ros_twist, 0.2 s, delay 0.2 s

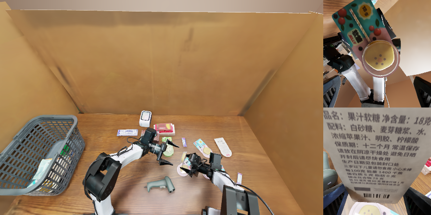R 276 -159 119, 44 83 -34, 90 -42 15, 76. L 283 -88 200, -28 -94 -19, 75 -33 58, 99. Camera -45 -14 913, 71 0 -71, 1 -100 1

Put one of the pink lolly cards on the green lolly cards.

right_twist: {linear: {x: 0.000, y: -0.003, z: 0.000}, angular: {x: 0.01, y: 0.02, z: -0.01}}
right_gripper: {position: 0.071}
left_twist: {linear: {x: 0.000, y: 0.000, z: 0.000}, angular: {x: 0.00, y: 0.00, z: 0.00}}
left_gripper: {position: 0.099}
